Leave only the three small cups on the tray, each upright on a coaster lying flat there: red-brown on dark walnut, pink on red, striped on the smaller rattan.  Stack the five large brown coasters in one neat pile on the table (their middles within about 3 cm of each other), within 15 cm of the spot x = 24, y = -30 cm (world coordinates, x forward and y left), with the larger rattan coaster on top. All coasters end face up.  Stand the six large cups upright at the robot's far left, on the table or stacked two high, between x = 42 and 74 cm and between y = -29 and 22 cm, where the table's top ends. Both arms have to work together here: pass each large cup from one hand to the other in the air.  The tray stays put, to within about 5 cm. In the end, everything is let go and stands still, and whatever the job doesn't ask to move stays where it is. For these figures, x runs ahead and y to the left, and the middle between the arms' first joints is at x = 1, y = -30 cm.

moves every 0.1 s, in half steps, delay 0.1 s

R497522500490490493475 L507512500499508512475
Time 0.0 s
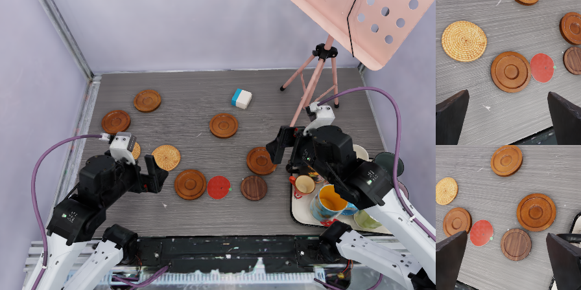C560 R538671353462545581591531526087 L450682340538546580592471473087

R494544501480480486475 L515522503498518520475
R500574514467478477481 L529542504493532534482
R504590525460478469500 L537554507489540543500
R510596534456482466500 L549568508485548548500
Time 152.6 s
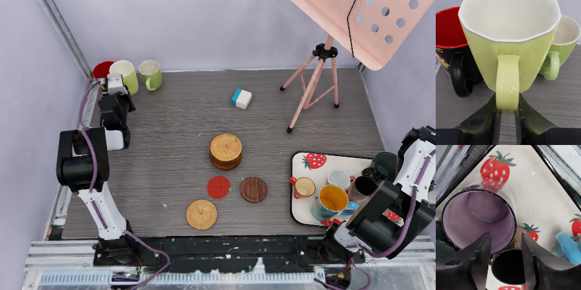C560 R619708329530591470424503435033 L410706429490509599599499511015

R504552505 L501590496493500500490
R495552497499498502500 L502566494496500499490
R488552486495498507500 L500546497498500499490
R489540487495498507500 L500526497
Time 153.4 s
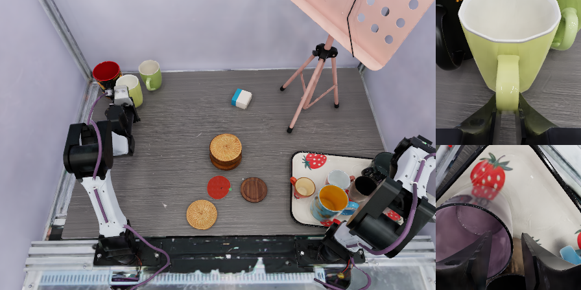C560 R619717327529591469424502435033 L410721428490515598599499511015

R494516498 L501514498
R494514498 L501514498
R496510499 L500512497
R497504500 L501504498
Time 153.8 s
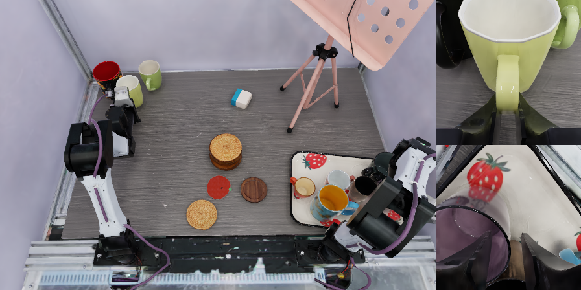C560 R618718327528591468425501434033 L410722428490514598599499511015

L501504498
L501504498
hold
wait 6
R499500502500500500466 L500504500497500500528
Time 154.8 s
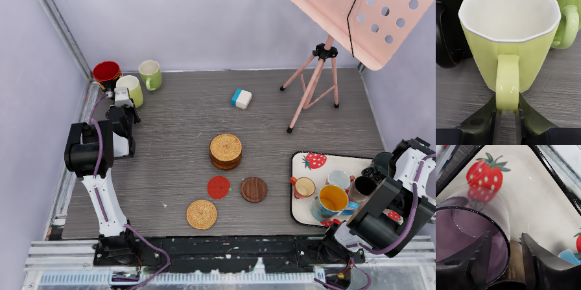C560 R618719327528591469425501434033 L410722428490514599599499511015

R499500502500500500466 L500504500497500500529
R499500502500500500478 L500502500499500502526
R500500500500500500494 L501508498
R500500500500500500494 L503502478497500500500
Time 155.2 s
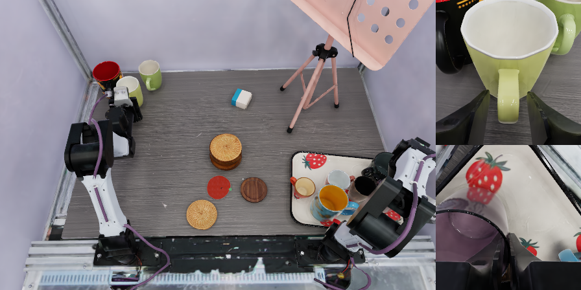C560 R618719327528591469425501434007 L410720429490511599599499511043

R500500500500498500494 L505490459
R501482498 L514490432497502500500
R502464494 L524478419497506500500
R501448491 L557466406497514500500
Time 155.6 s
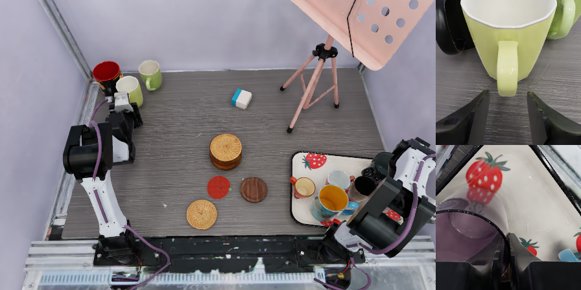C560 R618719327528591469425500434007 L411723422490514599599499511043

R504430491500498500494 L589470399493522500500
R507418490501500498494 L617476387487530501500
R503414485500500497494 L626484381484532501500
R493410478497502500494 L617498377479528502500
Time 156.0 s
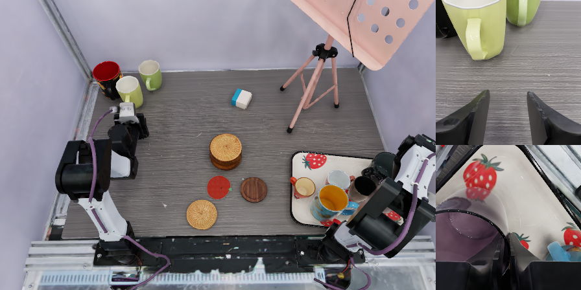C560 R617713325526591467426496433007 L424715406500513599600498500043

R488406472493502503494 L606510376475524504500
R497402483498502499494 L595516381474520506500
R508402496505502493494 L582522382471516509500
R514430505507502490494 L577520385473514510500
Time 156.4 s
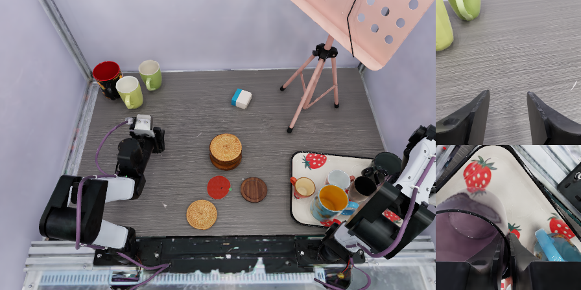C560 R617701324524591465426494433007 L443708389519513597598499481043

R517454510508502489494 L573520387475512511500
R514476505506502492494 L569516392479512512500
R512480504506502492494 L564514400482510512500
R514480505506502492494 L558514409483508513500
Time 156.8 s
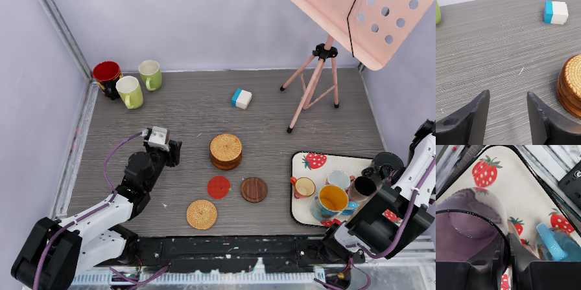C560 R617696325526591467426497433007 L461699373533511594594498467043

R514482505506502492494 L558510416485506511500
R514480505506502492494 L557502423487506511500
R514480505506502492494 L558488429491506509500
R512482504506502492494 L564470430495508507500
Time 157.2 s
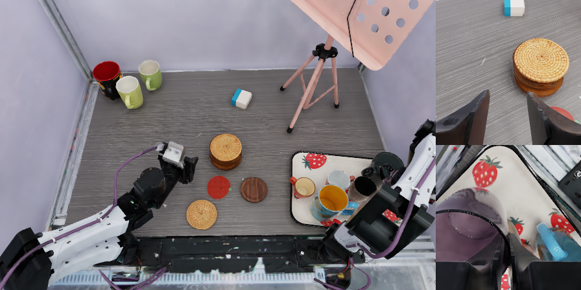C560 R618696325526591467425497433007 L475697359545513588589498455043

R509486504505500493494 L568462428498508506500
R504492501 L577460423498512506500
R503494500 L584462417498514506500
R503494500 L585470418499516509500
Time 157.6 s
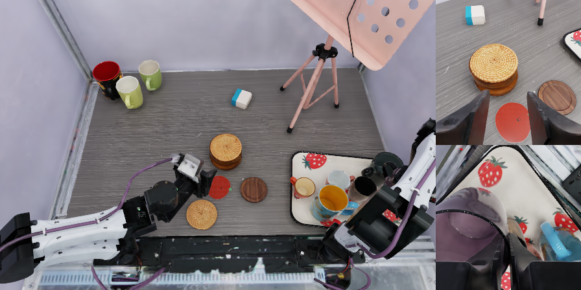C560 R619695325527591469425499434007 L490688345558510581581496442043

R503496500 L584472420497518510500
L569478438497514510500
L555484453499512512500
L526498477499504512500
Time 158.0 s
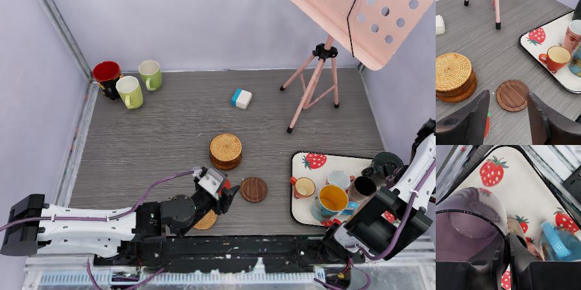C560 R619694325528591469425501434007 L507681330570509571571495430043

L507508493501498513500
L496512502499496512500
L495512504499494512500
L495512504499494512500
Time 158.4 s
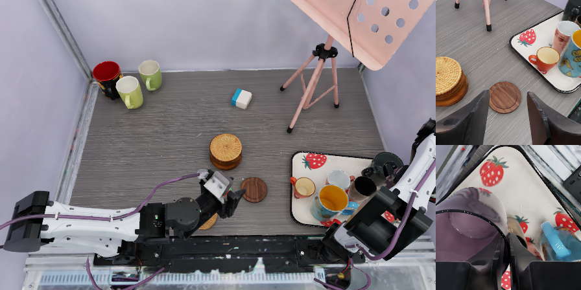C560 R619694325528591469425501434007 L508681329571509569570495429043

L495512504501494513500
L496512502500496510500
L496512499501498508500
L496508499501498506500
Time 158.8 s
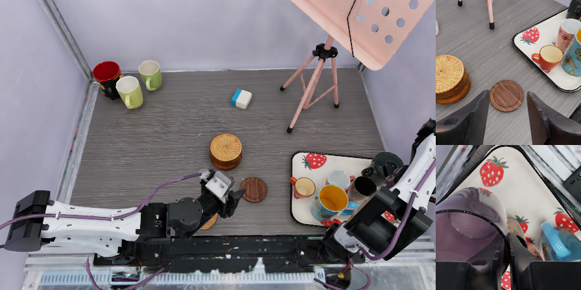C560 R619694325528591469425501434007 L508682329570511571571497430043

L497504500
hold
hold
hold
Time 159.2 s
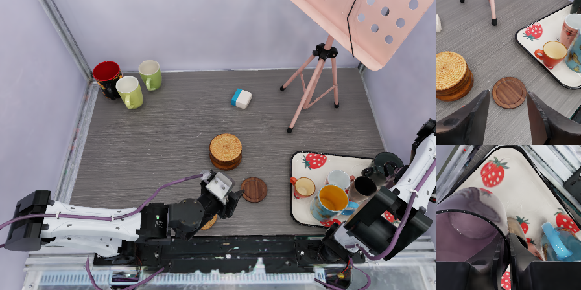C560 R619694325529591469425501434007 L507683329569513571572499431043

hold
R488494513500490500494
R477490525501478498494
R457480546502462497494
R443470563506448495494
R427462571507438493494
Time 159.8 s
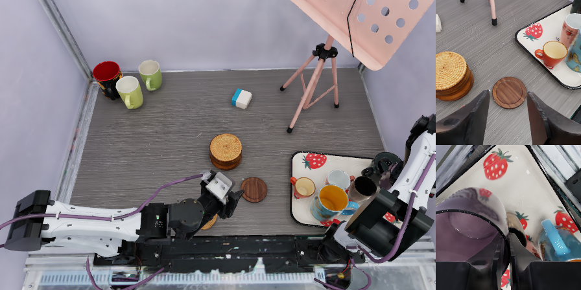C560 R616693329533590473433502426007 L507683329569513571572499431043

R420462568509434491494
R408468560506434495494
R406474553505434496494
R400480544504436498494
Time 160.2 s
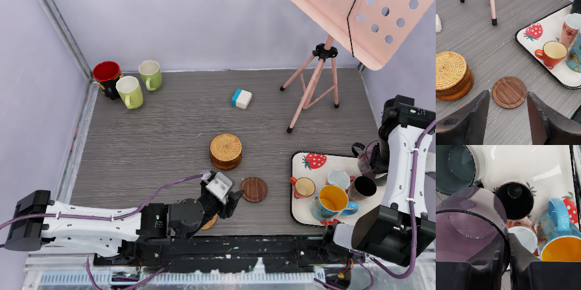C560 R603688341543590492464509407007 L507683329569513571572499431043

R398484540504434498494
R391488535504434498494
R386490532504432498494
R379492532504430498494
